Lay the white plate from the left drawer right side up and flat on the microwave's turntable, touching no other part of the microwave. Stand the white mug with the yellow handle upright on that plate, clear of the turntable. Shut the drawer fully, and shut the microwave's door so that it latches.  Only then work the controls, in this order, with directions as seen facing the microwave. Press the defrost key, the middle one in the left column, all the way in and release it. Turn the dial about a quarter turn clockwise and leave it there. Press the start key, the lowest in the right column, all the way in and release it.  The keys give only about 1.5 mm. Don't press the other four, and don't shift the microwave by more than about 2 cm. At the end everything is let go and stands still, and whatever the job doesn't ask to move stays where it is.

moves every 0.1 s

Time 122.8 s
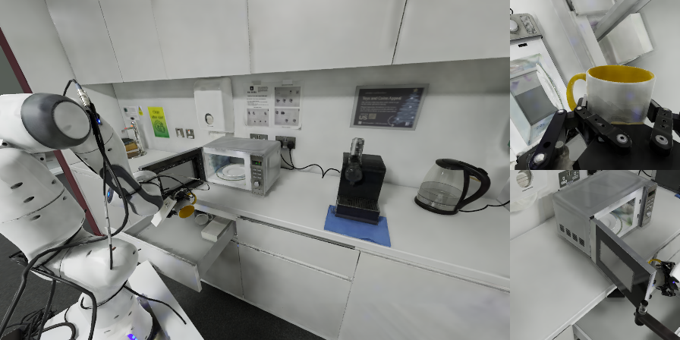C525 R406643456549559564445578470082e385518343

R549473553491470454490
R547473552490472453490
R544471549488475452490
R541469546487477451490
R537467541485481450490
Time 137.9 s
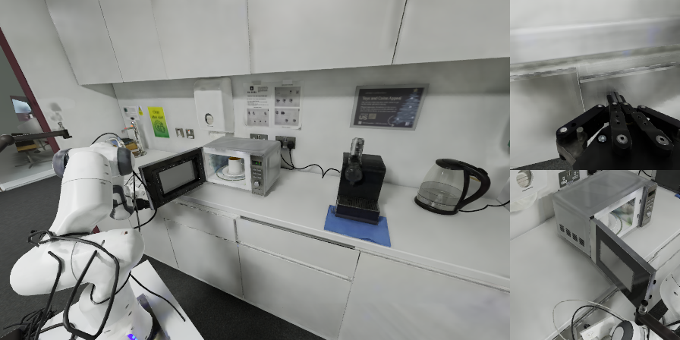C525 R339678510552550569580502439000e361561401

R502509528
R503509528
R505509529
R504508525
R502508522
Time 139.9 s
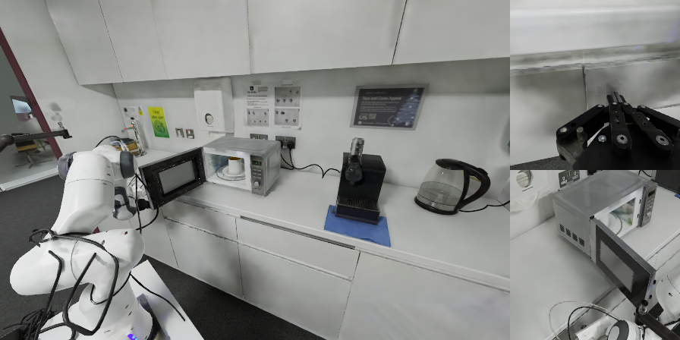C525 R338681512550552569581499442000e361563402

R489456441499511501499
R504439434498518501499
R515429431498520501499
R522425429497521501499
R526425428496521500499
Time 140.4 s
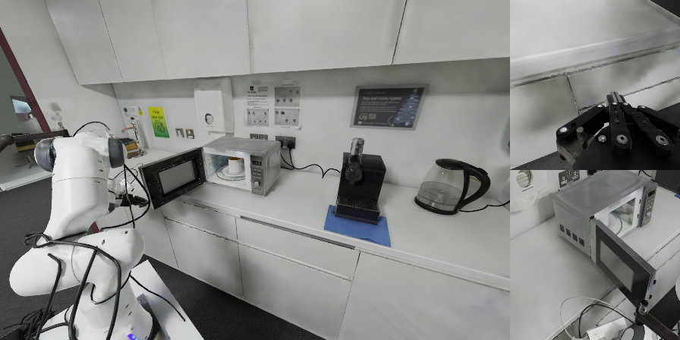C525 R336665496560554559570501428000e360550394

R530426429497520499499
R533428430499518499499
R536431433500516498499
R539433435501515498499
R541448441501511498499
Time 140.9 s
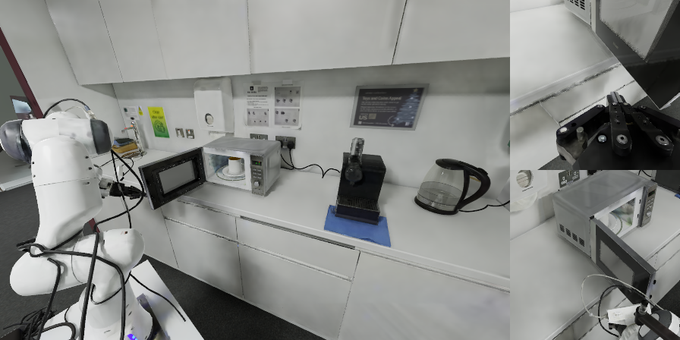C525 R347638475572554544552501414000e366532376

R542463446501507498499
R544478451500504498499
R544488453499503499499
R544493455
R545494456500501502499
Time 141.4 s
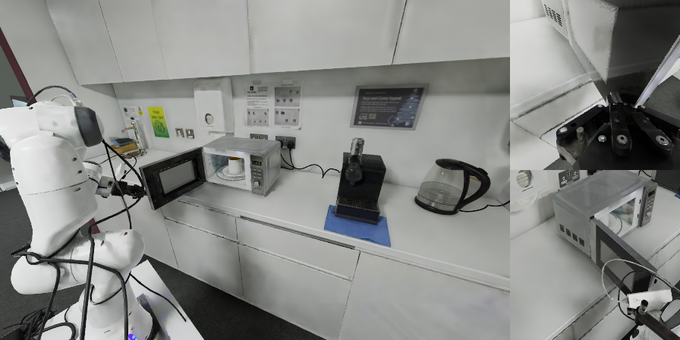C525 R362632463575551542549499413000e372524362

R557492454501500501499
R568489452
R579486455502498500499
R584483459503496500499
R587482465503495500499
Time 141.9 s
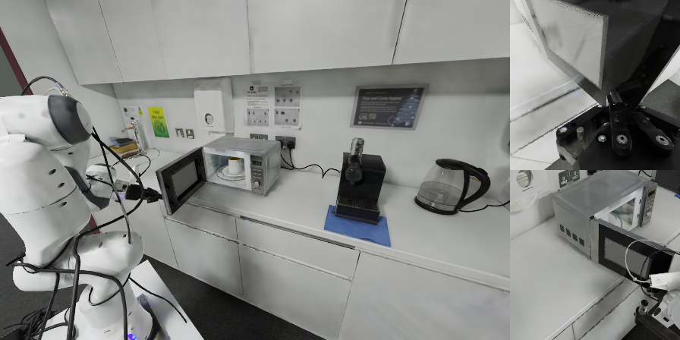C525 R388630452576550543550500413000e380518345

R587482470502495500499
R586482477502495499499
R585483484501496499499
R583484494501496499499
R581485502501496500499
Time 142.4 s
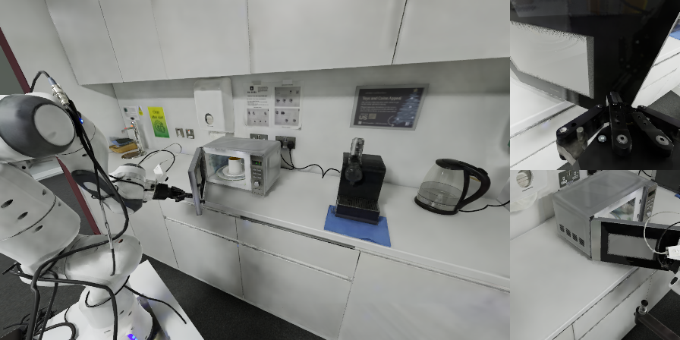C525 R418625447574547547553500415000e387517329

R579486512501497500499e504500501
R578486520e506499516
R576485532
R575487543499499501499
R573490554
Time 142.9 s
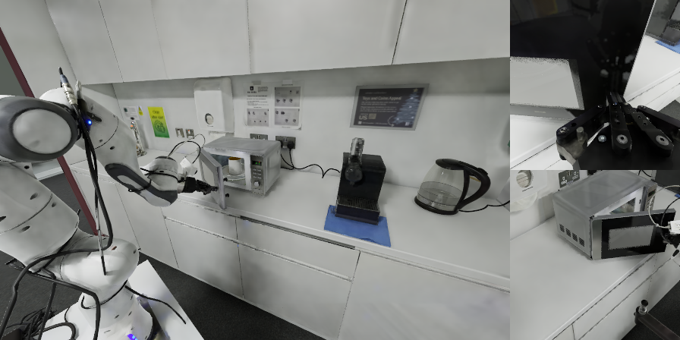C525 R450619453573547550556501417000e390517333

R571492562
R564494565
R557495565499499501499
R548495562
R542494559499498501499
